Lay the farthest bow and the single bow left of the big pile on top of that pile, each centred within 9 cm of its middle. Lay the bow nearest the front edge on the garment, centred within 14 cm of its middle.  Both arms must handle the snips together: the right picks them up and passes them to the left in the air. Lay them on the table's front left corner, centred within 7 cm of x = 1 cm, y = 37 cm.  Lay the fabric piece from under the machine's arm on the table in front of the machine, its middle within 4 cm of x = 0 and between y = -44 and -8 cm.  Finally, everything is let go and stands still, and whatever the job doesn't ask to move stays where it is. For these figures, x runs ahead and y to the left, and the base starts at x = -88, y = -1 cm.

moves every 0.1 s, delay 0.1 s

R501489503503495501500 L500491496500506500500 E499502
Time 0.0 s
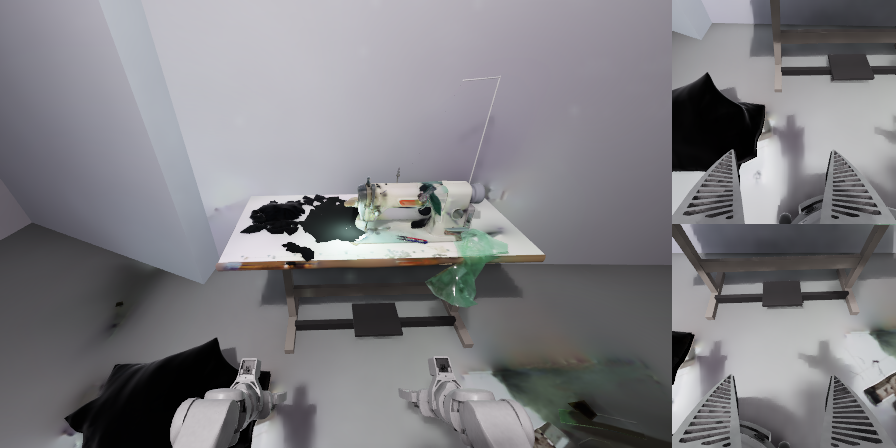C533 R562714350496586551600503502119e554609230 L445716346502587549600495505118e435608232 E500533

R503479505505491501500 L501482491500511500500
R506462508509484502488 L499469483500520500490
R507449511513478503488 L500460478500526500491
R513442512514474502485 L496455474501530501488
R513442510513473502491 L497453472501532501493
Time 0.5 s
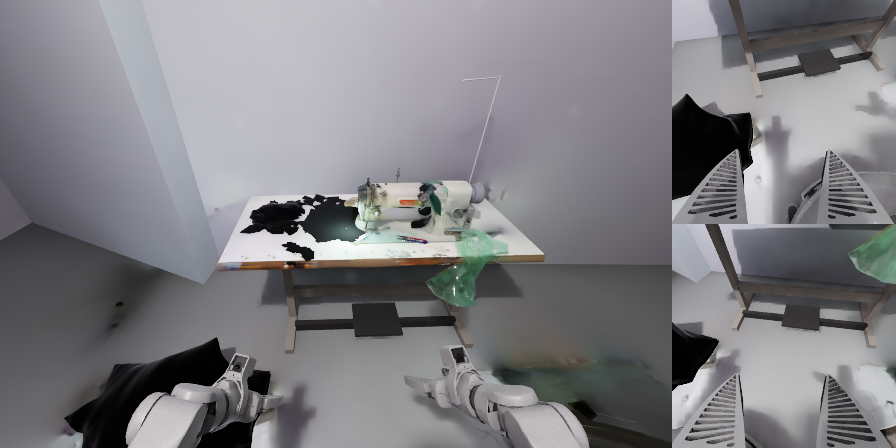C533 R563693356474575561594506533102e572608226 L446699340521586546595493469105e416600228 E500533

R513442511512472502486 L496452472501532501488
R512444511510471501491 L496451474501532501492
R513448511506470500488 L499452473500532501488
R513446515504470500493 L500452473500532501492
R514448517503471499490 L500453472501533500488
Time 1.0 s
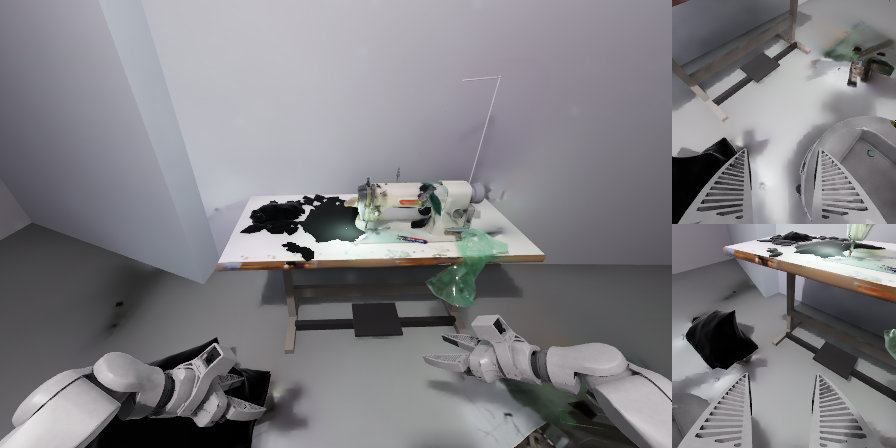C533 R567666359441565548565503576079e599599234 L445674329543585529565493424084e389576228 E500533

R512452517502473498494 L501453471501533500493
R511462516502480498494 L502457471500531500489
R510469516502487499500e520476536 L501460473500529500493
R504483509501494500500e518480517 L500470480500521500494e489463514
R508491507 L500479486500514500500e492468513
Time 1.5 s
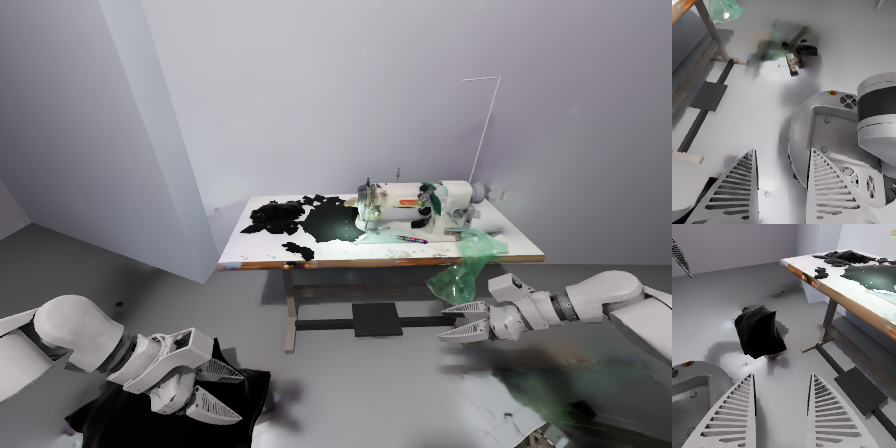C533 R570652363429565528538502592071e611590254 L445652320553584506520495402068e379556232 E500533

R503498503 L499493491499508501500
L500499495499503501500
R499498501 L500500498
R499498501
R500499501
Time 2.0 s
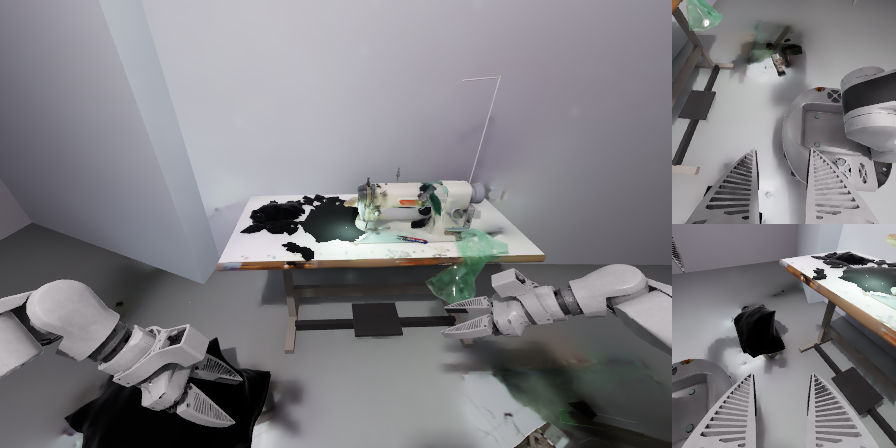C533 R571651364430566528538501592071e613588256 L445650318552585502514494401067e377549236 E500533

hold
B505501498
B510502496
B515503495
B519504496
B521505495
B522505495
B522505494
B522505494
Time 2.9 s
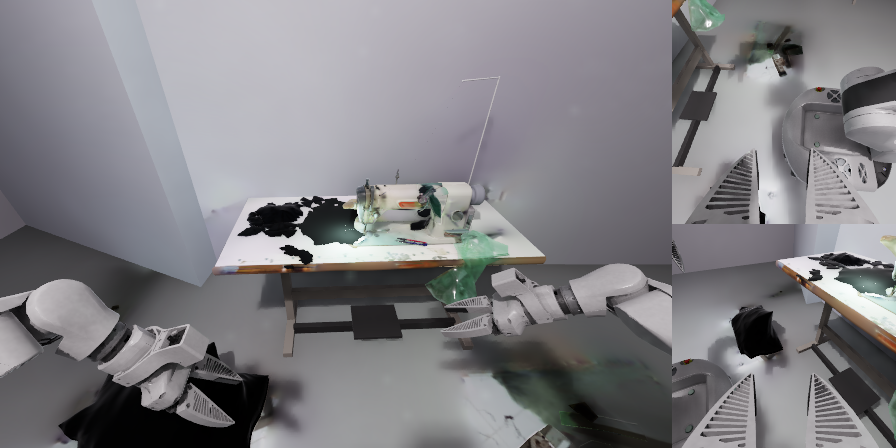C532 R569647370430566528538501592071e611584261 L443646324552585502514494401067e376546241 E500533

B522505494
B522505494
B522505495
B522505495
B522505494
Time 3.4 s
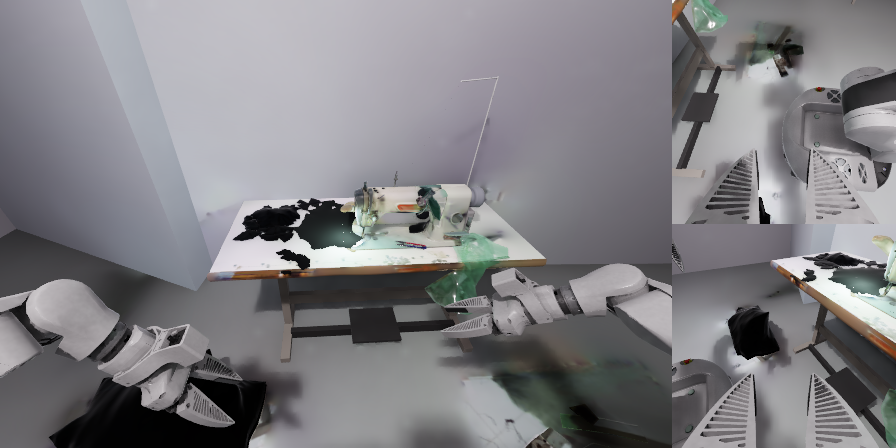C533 R574650366430566528538501592071e616587257 L448649320552585502513494401067e380548238 E500533

B522505494
B522505494
B522505494
B522505495
B522505495
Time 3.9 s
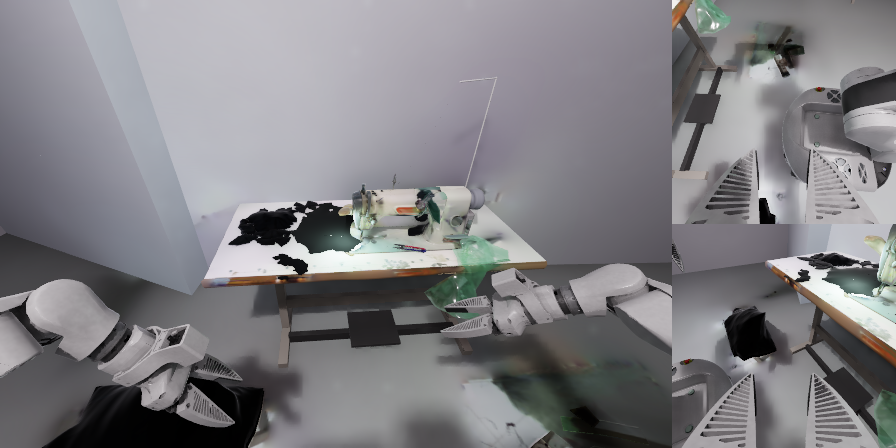C533 R570650364430566528539501592071e611587255 L443649319552585502513494401067e375548236 E500533

B522506494
B522506494
B522506494
B522505494
B522505495
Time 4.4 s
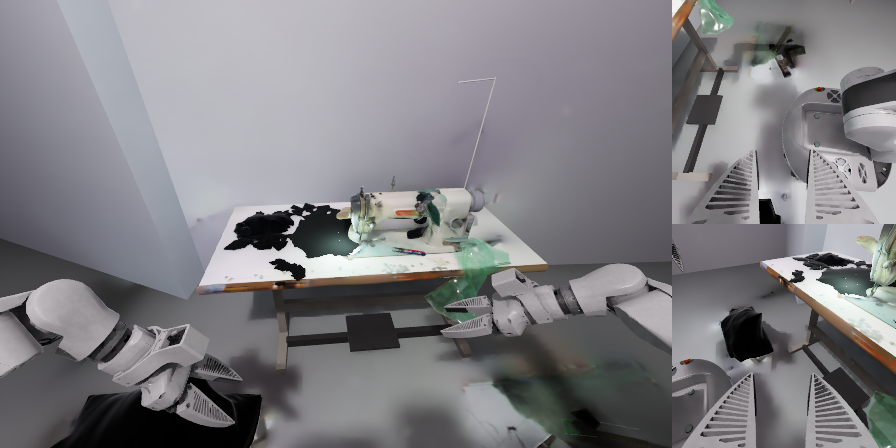C534 R571651364430566529539501592071e612588254 L444650319552585502513494401067e376550237 E500533

B522505495
B522505495
B522505494
B522505494
B522505494
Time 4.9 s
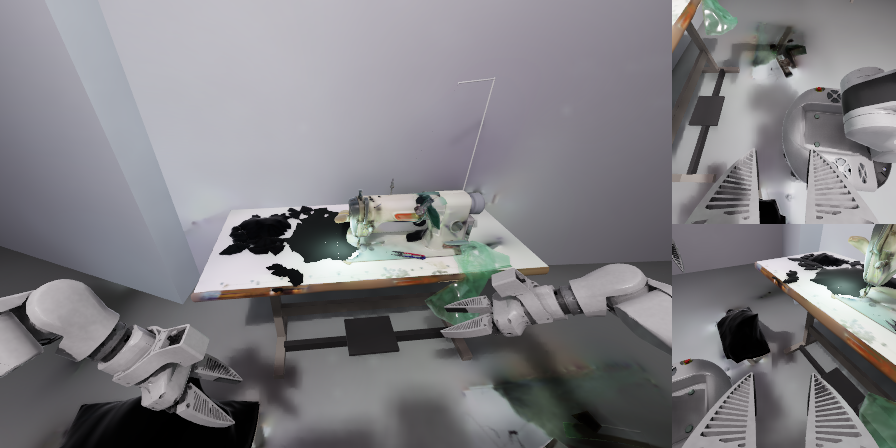C533 R570652363430566529539501592071e611589253 L444651318552585502512494401067e375551236 E500533

B522506494
B522506494
B522506494
B522505495
B522505495
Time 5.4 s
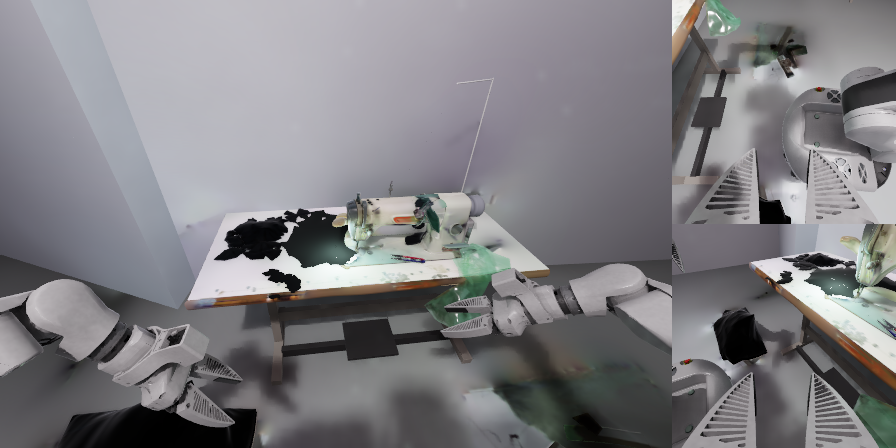C533 R571650364430566529540501592071e611587254 L444649320553585502512494401067e376548238 E500533

B522505495
B522505494
B522505494
B522505494
B522506494
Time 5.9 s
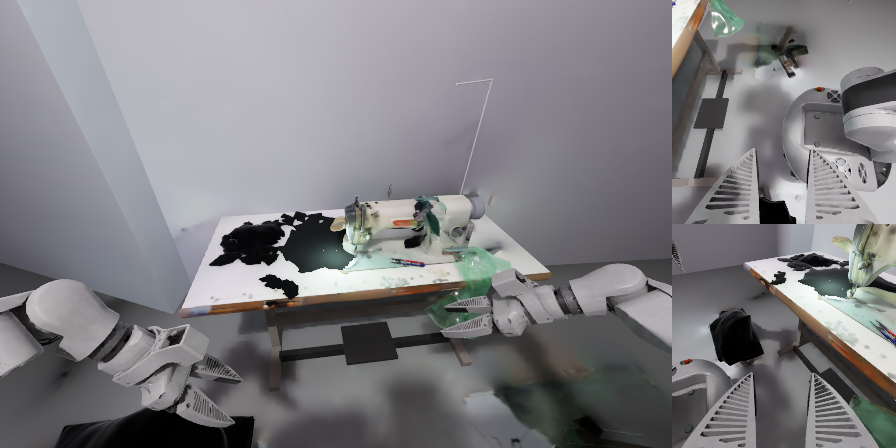C533 R572650366430566528538501593071e614587257 L446649319552585503514494401067e379548236 E500533

B522506494
B522506494
B522505494
B522505495
B522505495
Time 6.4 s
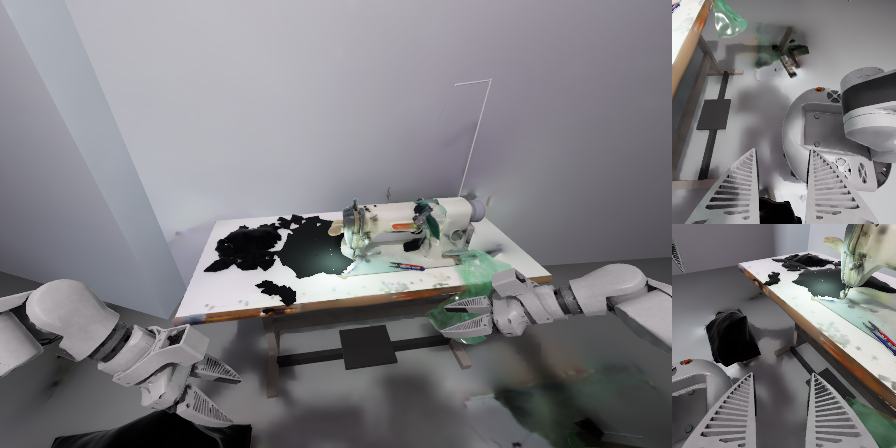C532 R571649366430566528538501592071e613586257 L445648320552585502514494401067e377548237 E500533

B522505495
B522506494
B522506494
B522506494
B522505494
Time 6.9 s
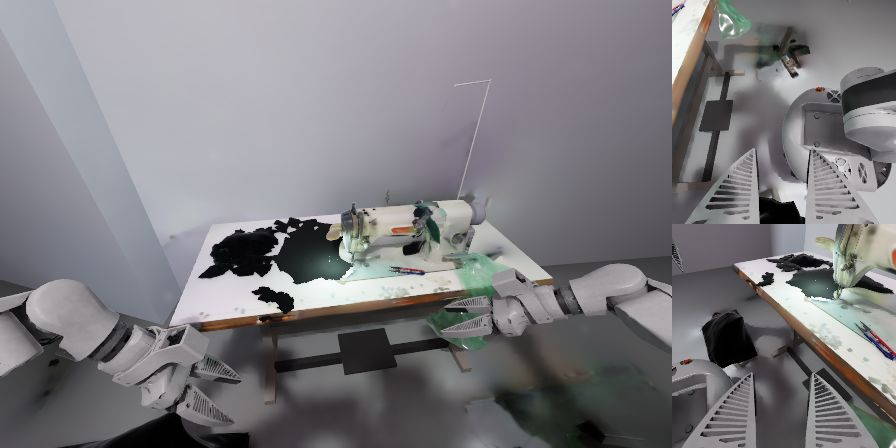C533 R570648366430566528539501592071e611585257 L443647321552585502513494401067e376546238 E500533

B522505495
B522505494
B522505495
B521506494
B521506494
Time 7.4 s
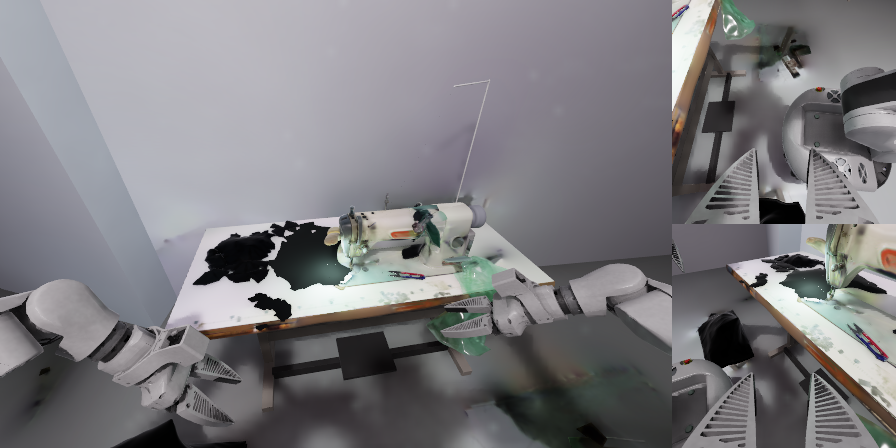C533 R572651363430566529539501592071e613588254 L446650318552585502513494401067e378550236 E500533

B521506494
B522505494
B522505495
B522505495
B522505495
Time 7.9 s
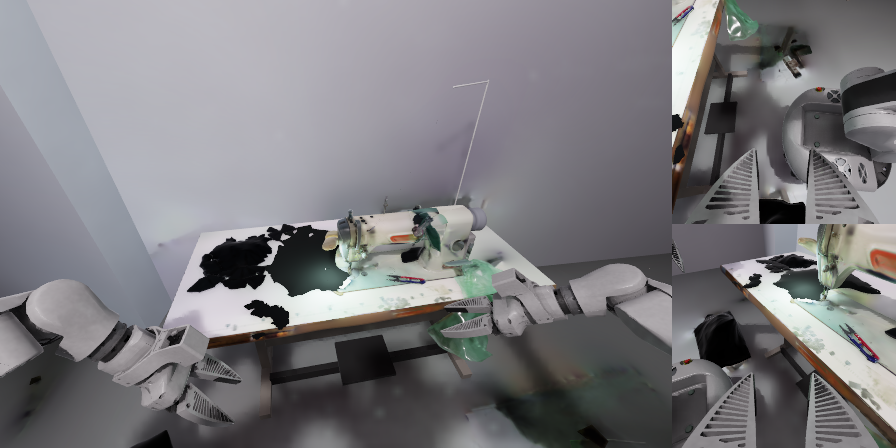C533 R572654359430566529539501592071e613591250 L445653314552585502513494401067e377553232 E500533

B522506494
B522506494
B522506494
B522506494
B522505495
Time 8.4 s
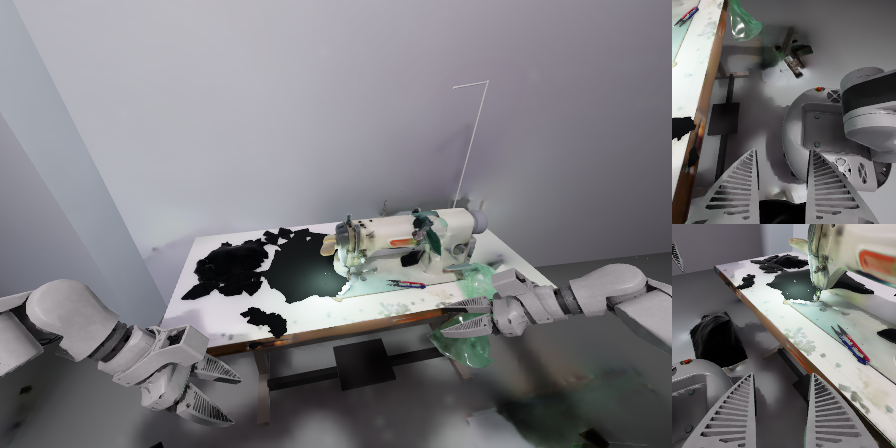C533 R572652366430566528539501592071e613589256 L446651320552585502513494401067e378550238 E500533

B522505495
B522505494
B522505494
B522505494
B522506494
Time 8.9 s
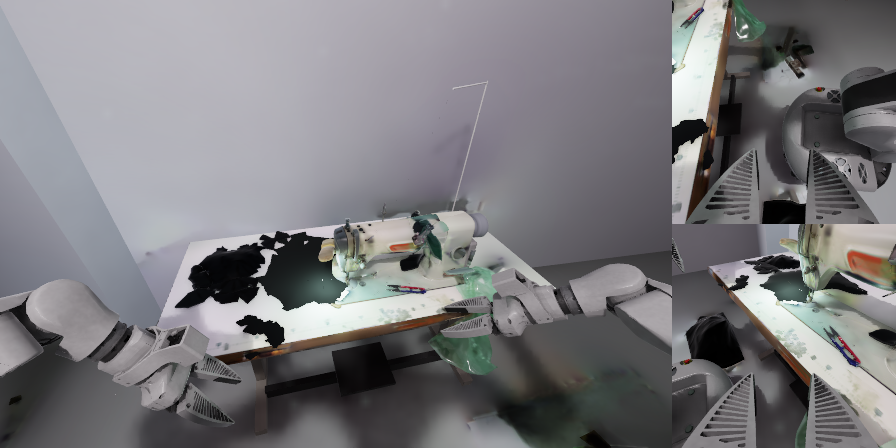C533 R572652367430566527537501593071e614589258 L446651320552585503514494401067e379550236 E500533

B522506495
B522506495
B522506495
B522505494
B522505494
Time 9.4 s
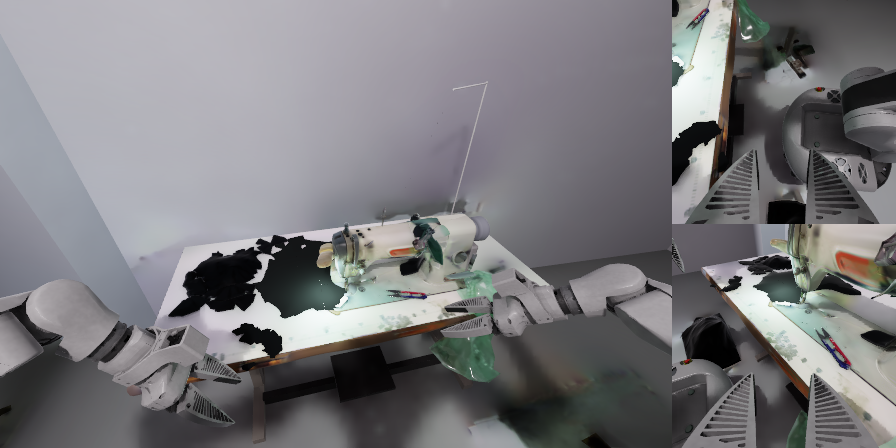C532 R574651360430566528538501592071e616588251 L448650314552585502513494401067e380550231 E500533

B521505494
B521505494
B521505494
B522505494
B522505495
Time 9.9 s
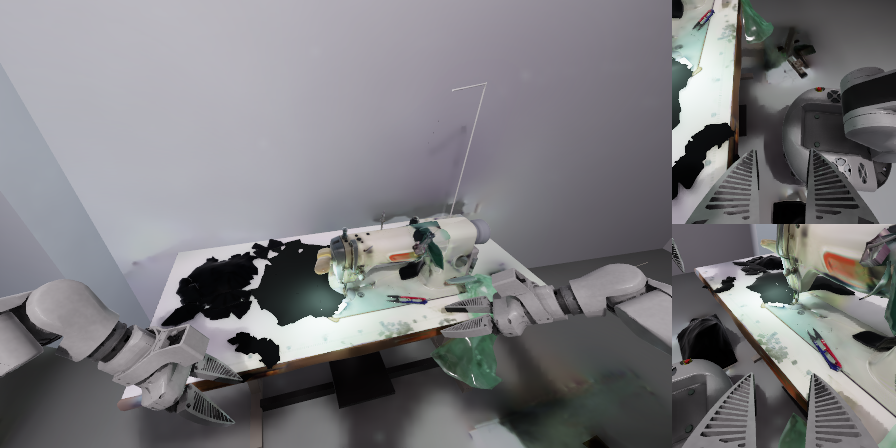C533 R572651365430566528538501592071e613588256 L445650319552585502513494401067e378550237 E500533

B522505495
B522505495
B522505494
B522505494
B522505494
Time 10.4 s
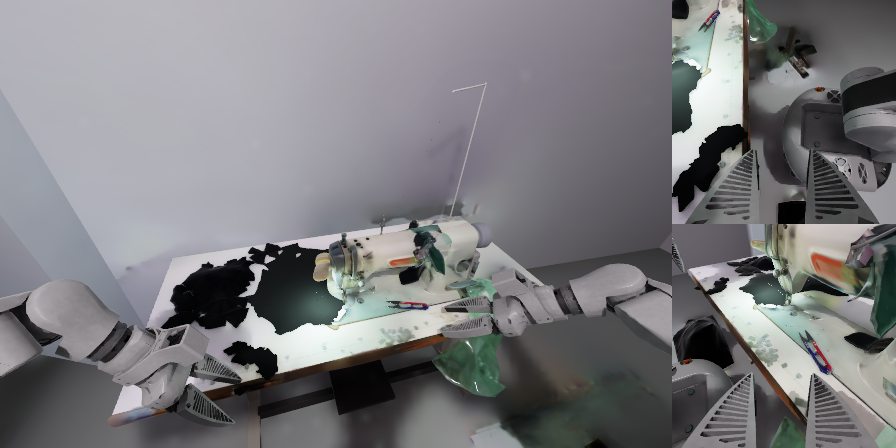C533 R568650366430566529539501592071e609587257 L442649321553585502513494401067e374548238 E500533

B522505494
B522505494
B522505494
B522505495
B522505495
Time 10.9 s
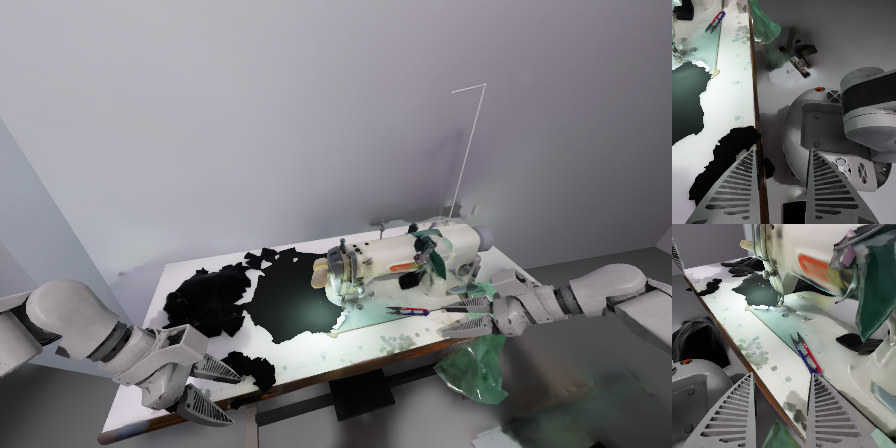C533 R572651363430566528539501592071e614588254 L446650318552585502513494401067e378550235 E500533

B522504495
B522504494
B522504494
B522504494
B522504494
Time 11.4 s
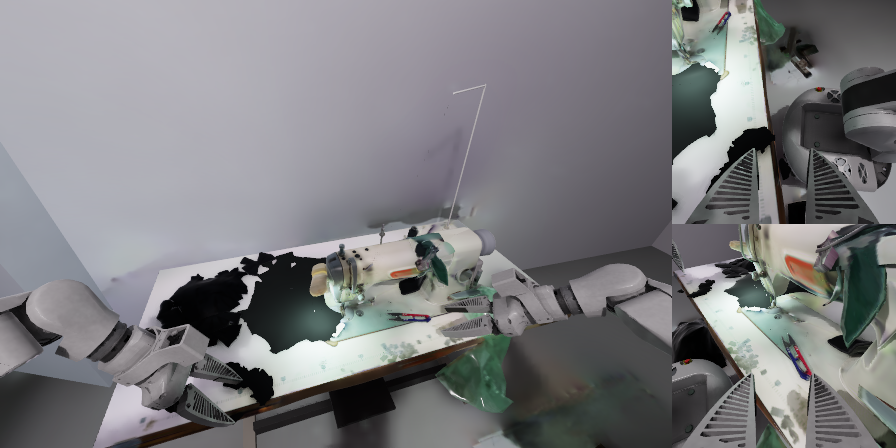C533 R569646362430566529539501592071e611583253 L443645317553585502513494401067e375544235 E500533

B522504495
B522503495
B522503495
B522503494
B523503494
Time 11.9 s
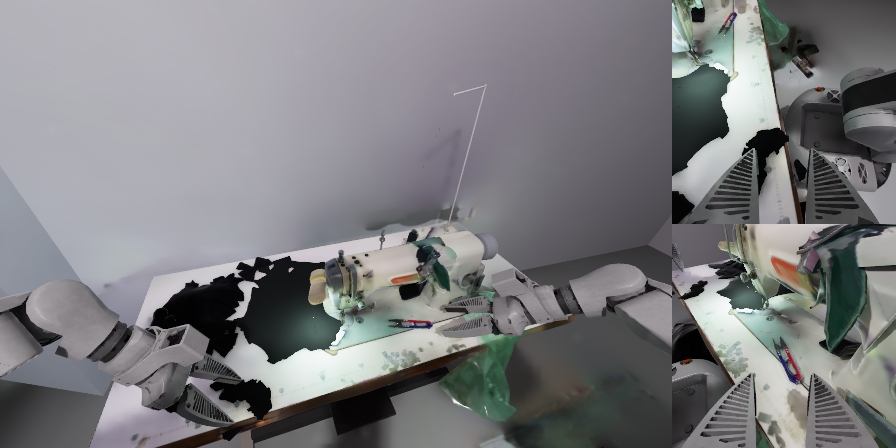C533 R569650368430566528538501593071e611587259 L443649321552585503514494401067e376549238 E500533

B523503494
B523503494
B523504494
B522504494
B522504494
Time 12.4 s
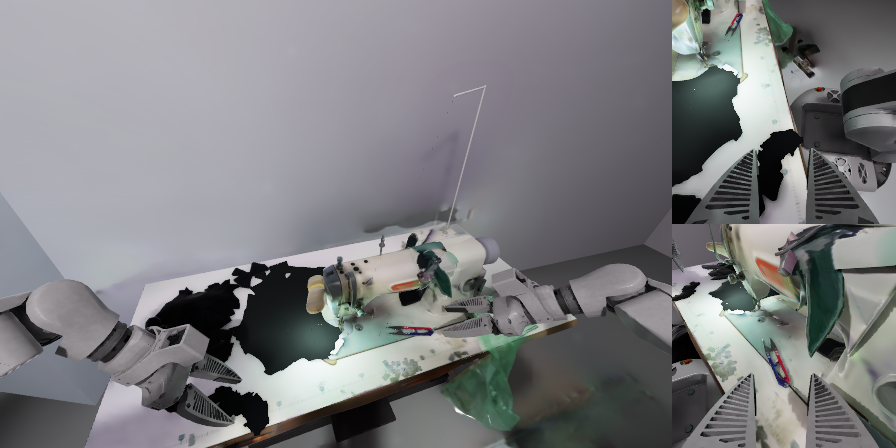C533 R571652364430566528538501593071e613589255 L445651317552585503514494401067e378550234 E500533

B517502496
B512501498
B508500499
hold
hold
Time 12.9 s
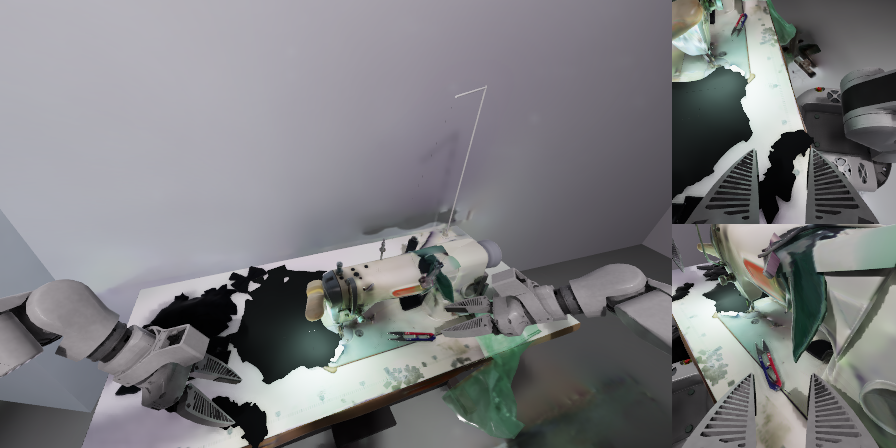C533 R572648365430566528538501592071e614585255 L446647318552585502514494401067e379547235 E500533

hold
hold
hold
R492504497499500496500 L505509496500500499481
R485508494497500493500 L511519492500500499481
R477519491495500491500 L512525491500501500479
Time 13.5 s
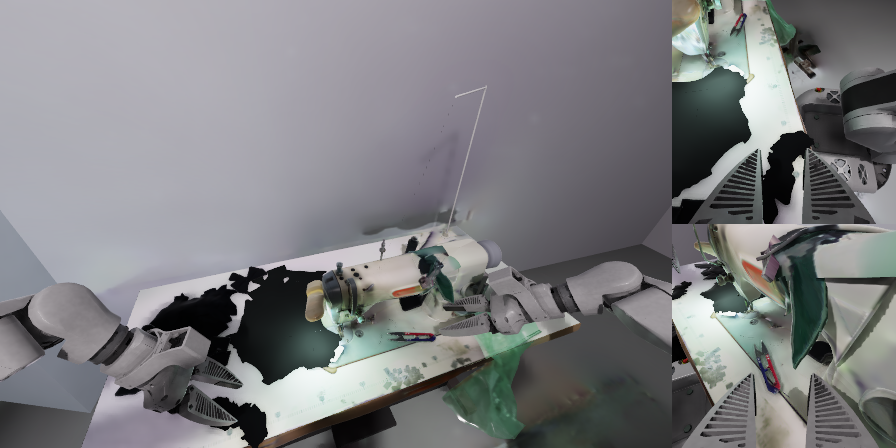C533 R570652363433569527538501593071e616588255 L450654315553585502514494401045e380550234 E500533

R473525493495501490500e503496502 L511525493500501500489e501502508
R479521500498501494500e501498504 L506519499501501500494
R490515506 L502514502
R496513506 L500506504
R496511504 L499501504
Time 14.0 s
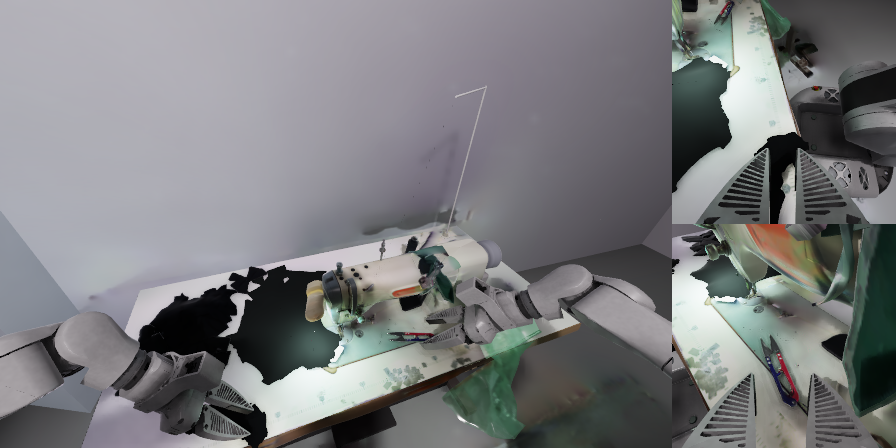C533 R562663362439576524539502592071e616588255 L453663313554584501513493401033e381552236 E500533

R499505503 L499500503
R500502501 L499501502
L499501502
L499501502
hold
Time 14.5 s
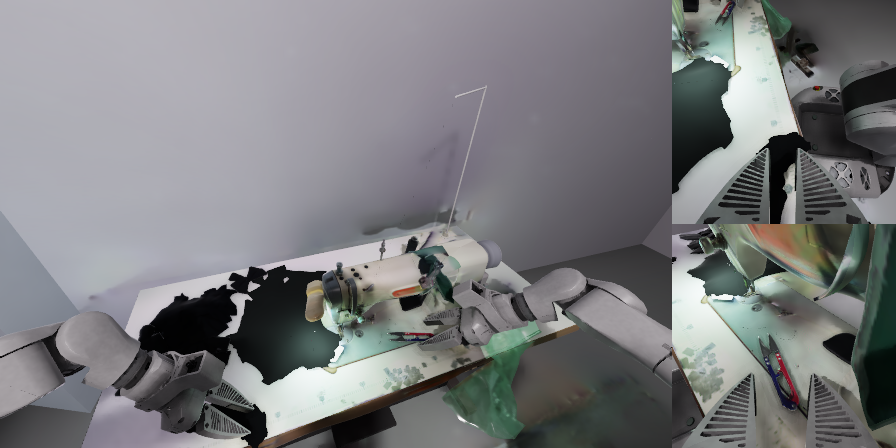C533 R561664362439575524539502592071e615589256 L453663313554584502513494401033e381552237 E500533

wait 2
R500501500
R500502500 L499502501
R500502500 L499502500
R500503500 L499502501
R500503500 L500502500
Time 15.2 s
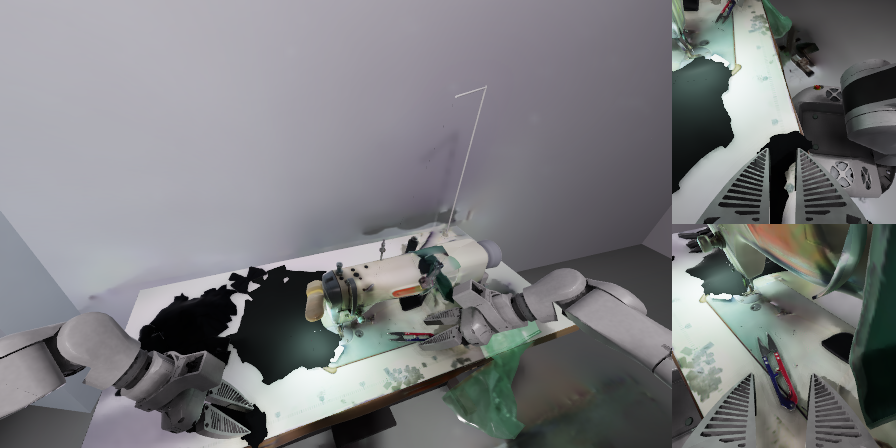C533 R561665363439576525539501592071e614589256 L453663314553584502513494401033e381553237 E500533

R500503500 L500502500
R499502501 L500502500e501506498
R499502500e504496501 L500502501e501507497
R500502501e504496501 L501502500
R500500500 L500500500
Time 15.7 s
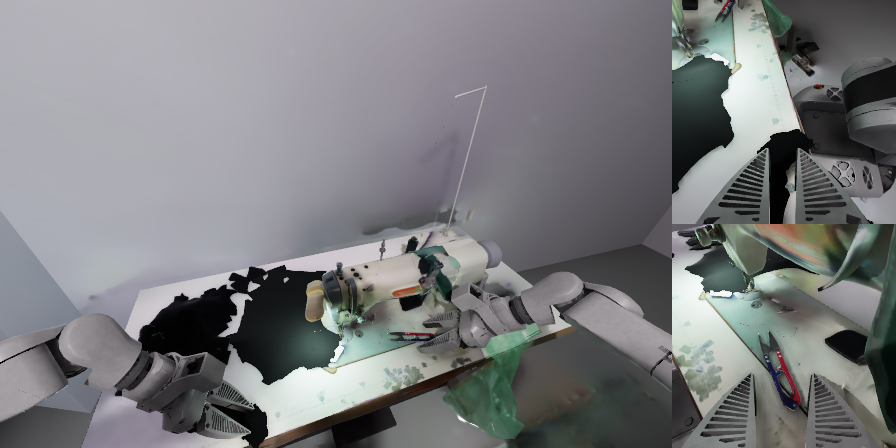C533 R561666362439576524539501592071e615589256 L453664314553584502513494401033e381554237 E500533

R500500500 L500500500
hold
hold
R500500498499500500460 L500500499500500500467
R500500498499500500460 L500500499500500500467
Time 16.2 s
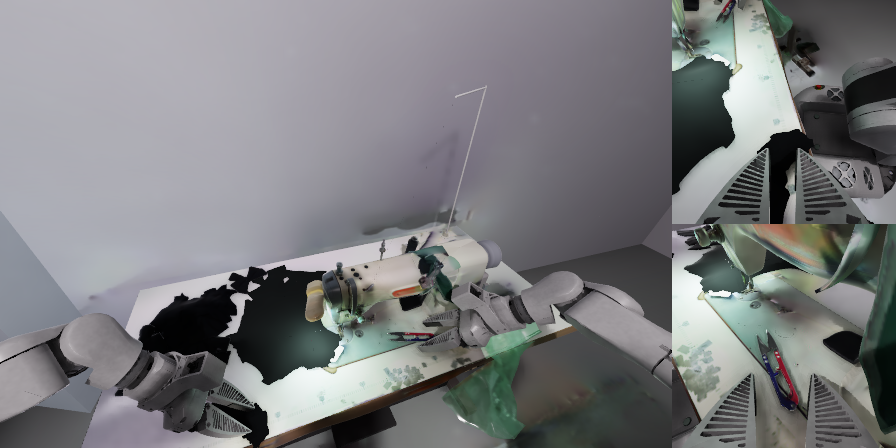C533 R561666363440576525539501592039e615589256 L453664314553584502513494401012e381554237 E500533

R500500499499500500460 L500500499500500500485
R499500499500500500473 L500499500500500500492
R499499500500500500477 L500499500500500500492
R500500500500500500477 L500499500500500500492
R501500500500500500477
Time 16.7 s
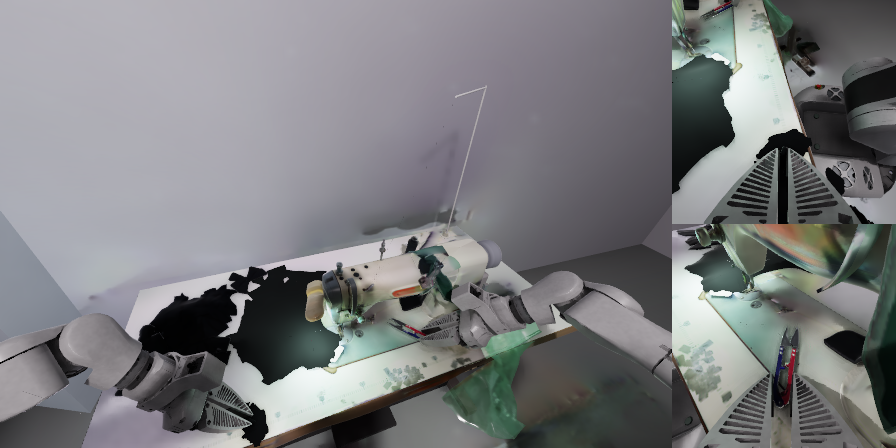C533 R561666362440576524539501592023e616588255 L453664314553585502513494401009e381554235 E500533

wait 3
R501492493 L499488499500498500492
R502484485 L499475498500495500492
R488478474499494500490 L500458493499491499492
R473475466499489500490 L501445492498487498492
R458477465500485500490 L504456514498480498492
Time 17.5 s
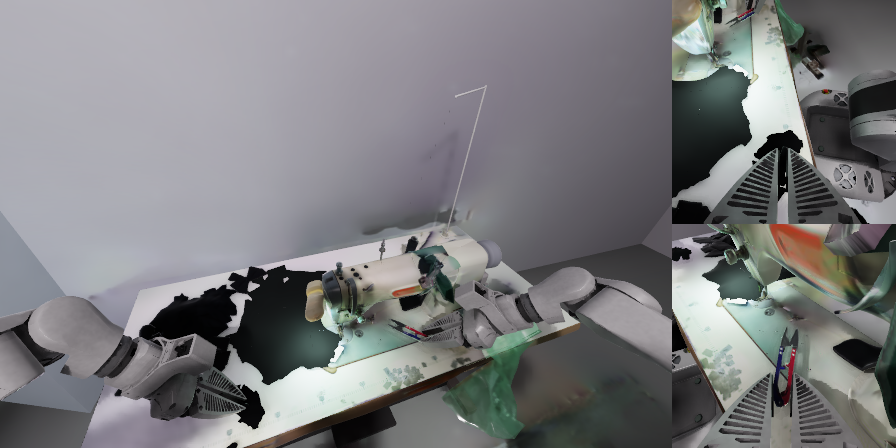C534 R554655352436575518529501596023e619586253 L451645316552585512529496404009e381553232 E500533

R451485463500484499490 L507469539498475498492e499501515
R446491465500483499490 L505482563500475499492e498506539
R445491471501483499490 L503493572501477500492
R442491477501483500490e490504525 L500495577503482501492
R439490481501483501490e486505532 L499493578504487501492
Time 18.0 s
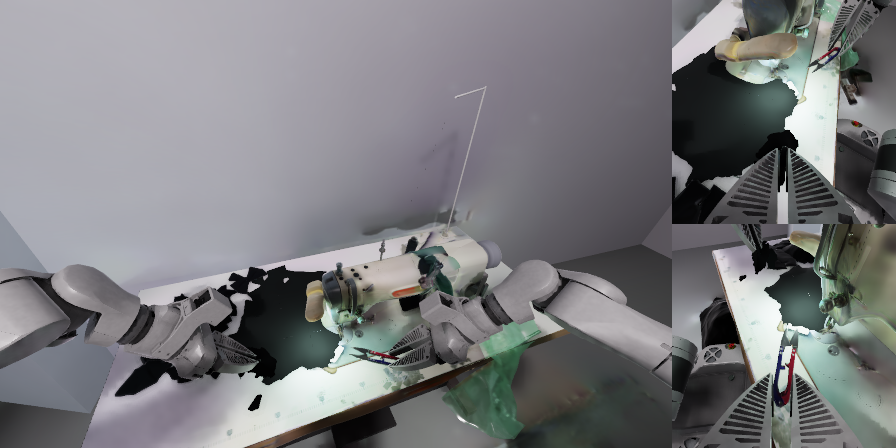C533 R529654335435576498502504600023e616586258 L454643337546585526560491421009e382556243 E500533

R440490489503482500490 L499494575504493500492
R438491491503482500490 L500495571504497499492
R438491492502483501490 L498498568504498500492
R441491494502484501490e470500544 L500501564503499500492e512498546
R456492497502488501490e481493537 L502507554e513500539
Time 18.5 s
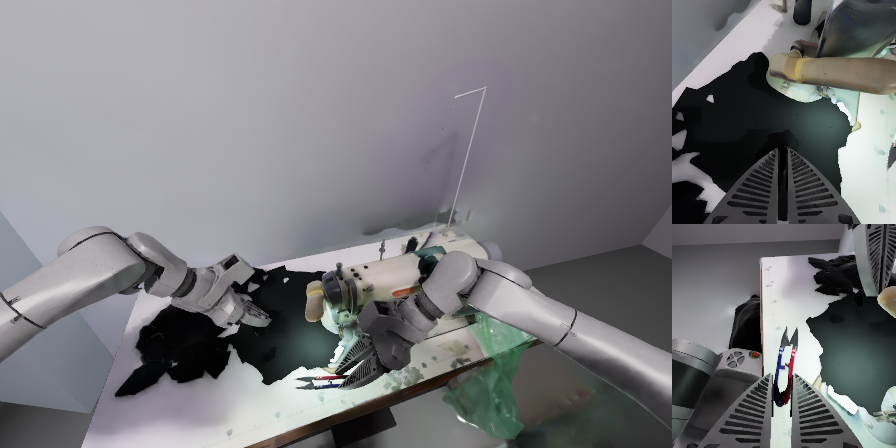C533 R499653324438576478471504596023e605590273 L455649365544585529565492424009e387562266 E500533

R472490506503492501490 L499510549503499499492
R486494506502496501490 L501519537
R494497503 L501524531
R499500502e508488508 L502521524
Re510486510 L502517521
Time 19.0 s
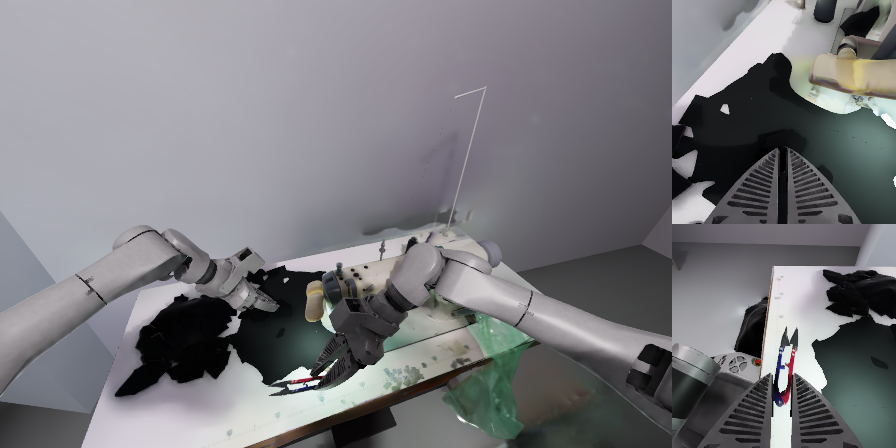C533 R492652324439575474464503593023e600588281 L455659382545584531565493425008e394564279 E500533

R503497509 L502509513501500500528
L501502506501500500528
L500500502501500500522
R499501498 L499500502
hold
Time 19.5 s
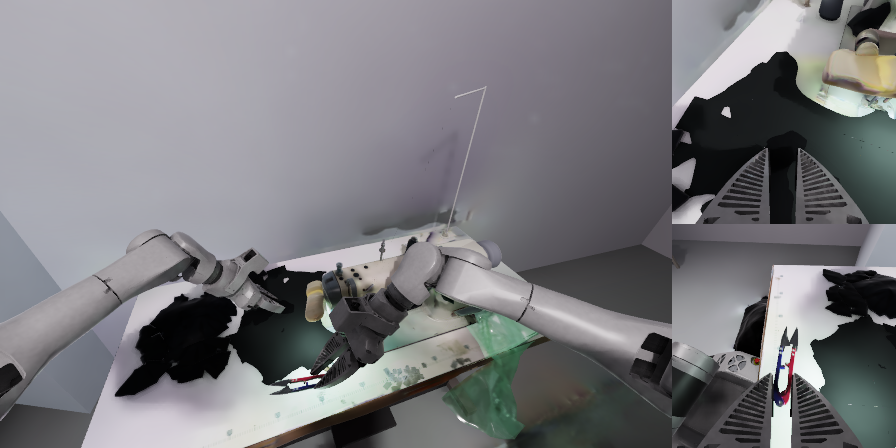C533 R492651326439575475464501593023e602586283 L456661385545584532565494425034e396566281 E500533

hold
hold
hold
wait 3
L498490499
L497479497
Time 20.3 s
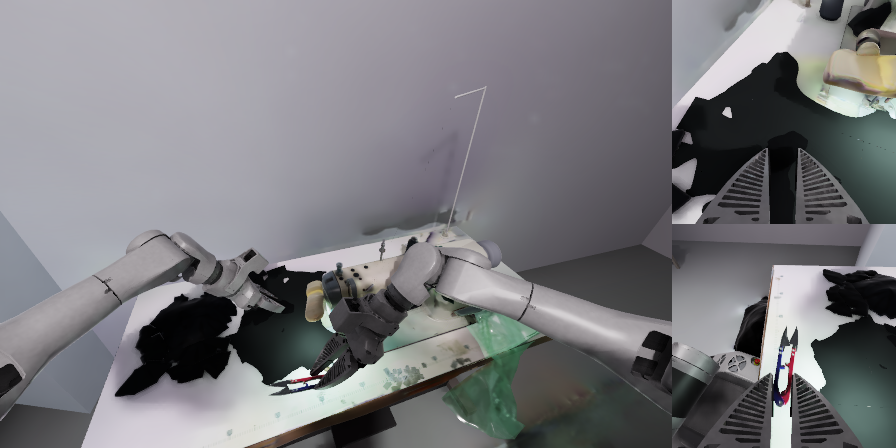C533 R492651326439575475464501593023e602585283 L455660386544583533565495425034e395564280 E500533

L498463488499502500500
L498454480499503499500
L503464462501508498508
L509483443500513498508
L514501429499515498510
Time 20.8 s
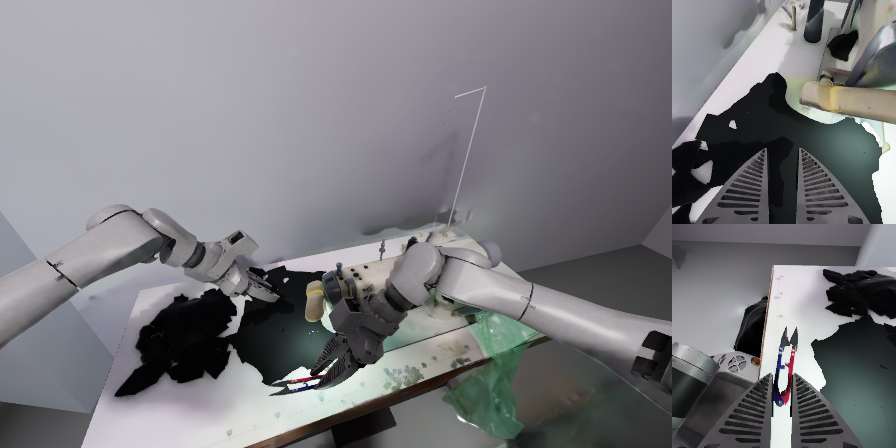C533 R492651326439575475464501593023e602585283 L456642374550582529557495418040e388556271 E500533

L514504429500515498507
L515509427499516498510
L515510426498516498507e491487462
L515509427499515497509e494494462
L518515420497515497507
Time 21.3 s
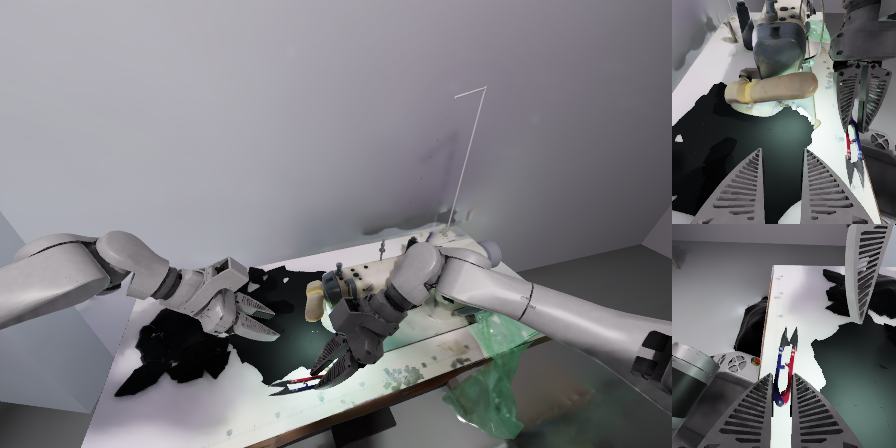C533 R492651326439575475464501593023e602585283 L463638346560578520534497406053e382548254 E500533

L524523429496514498508
L528525443496511498505e501521484
L528521473498506499500e504532496
L531520493
L522511509
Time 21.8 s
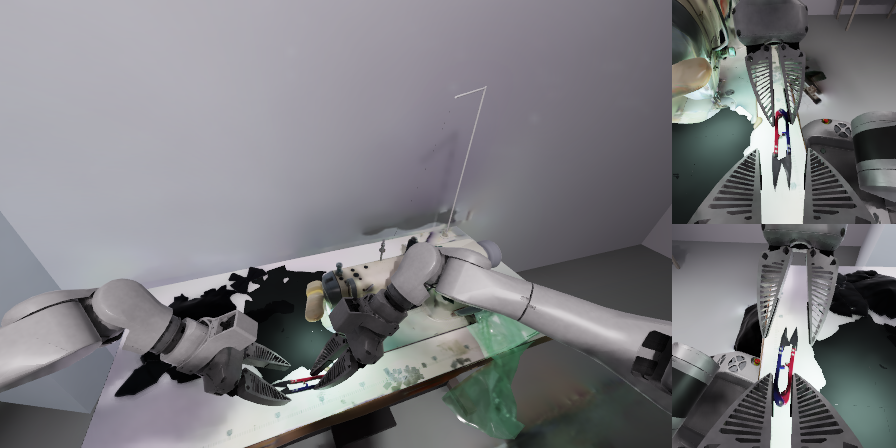C533 R492651326439575475464501593023e602585283 L476650324564577506519491402059e382554247 E500533

L514506512
L507504506502500500460e504514501
L502501503501499500460e502509498
L501500499499499500460
R500500498 L500500501500500500476
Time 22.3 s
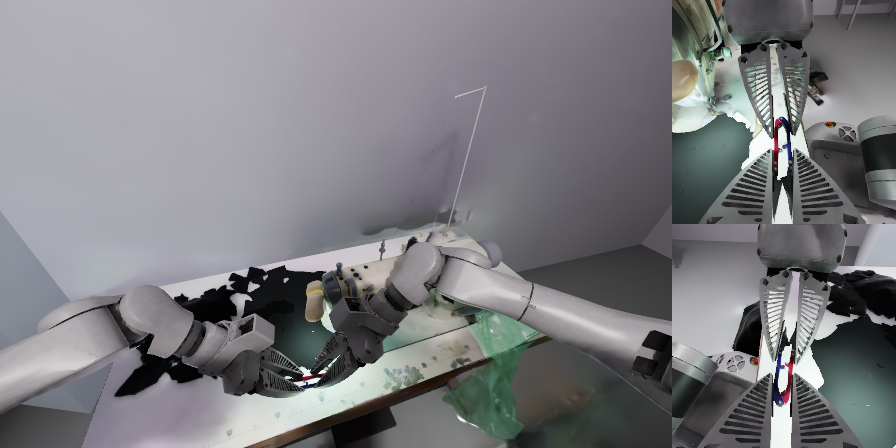C533 R492651326439575476464501593023e602585283 L480652326564577508519494402024e383559249 E500533

L500500501500500500477
L500500501500500500477
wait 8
R500500498500500500531
R500500498500500500531
R500500499500500500528
R501501500500501499506
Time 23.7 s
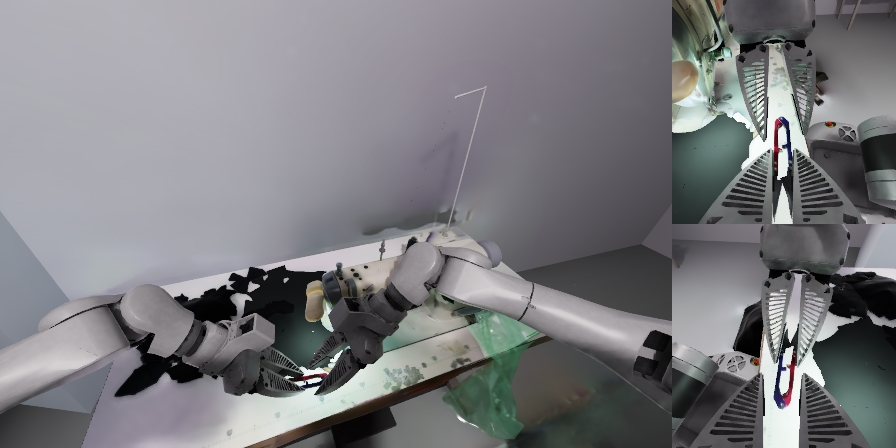C533 R492650326439575476464501593051e603585283 L480652327564577507519494402024e383559249 E500533

hold
hold
R501501502
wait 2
R508491503 L489501496500498500490
R515482506 L477501493500496500490
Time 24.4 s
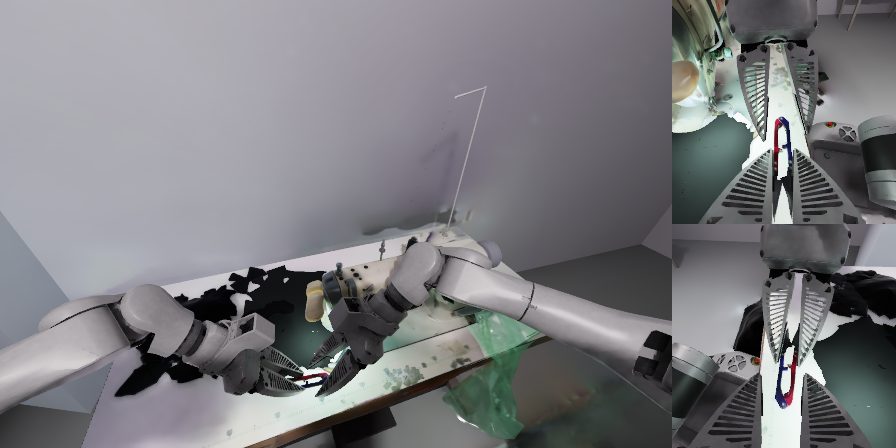C533 R493650326439576476465501594052e606584281 L478651328563577510520495402024e383558246 E500533

R528477510501508503500 L460505482498493499490
R538477514503517505500e548478466 L447508475497491499490e497491445
R542494508504524505500e554476445 L441514464495490499490e502499436
R541505507505528506500 L439514464496489499490
R539513499504529506500 L438511467497488499490
